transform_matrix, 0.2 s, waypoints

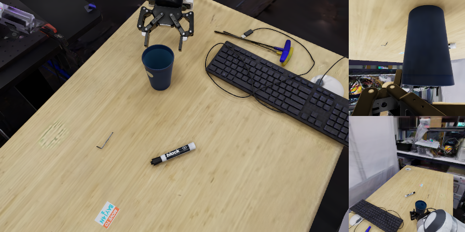R 459 282 107, 46 -75 -47, 85 53 -1, 87. Camera 819 -70 696, -31 33 -89, 75 66 -1
matrix: -0.256 0.848 0.465 0.459 0.395 0.531 -0.750 0.282 -0.882 -0.008 -0.471 0.107; gripper: 0.087

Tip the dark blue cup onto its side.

matrix: -0.278 0.848 0.451 0.472 0.427 0.530 -0.733 0.251 -0.860 -0.012 -0.509 0.084
